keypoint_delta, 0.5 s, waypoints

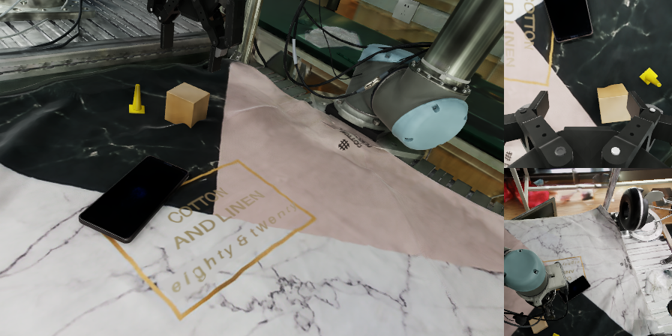R -49 208 507, 1 100 0, -84 1 55, 87. Camera 370, 13 60 79, 98 -22 0

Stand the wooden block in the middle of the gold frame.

R497581591506500512492500487
